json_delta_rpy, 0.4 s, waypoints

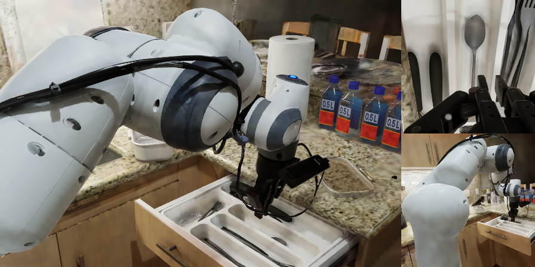R 718 137 -30, -3 13 -99, -100 5 4, 13. Camera -6 -350 553, 66 63 -40, 69 -72 0

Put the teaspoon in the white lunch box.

{"arm": {"position": {"x": 18.8, "y": -4.6, "z": -18.9}, "rotation": {"roll": 0.5, "pitch": -2.1, "yaw": -0.6}}}
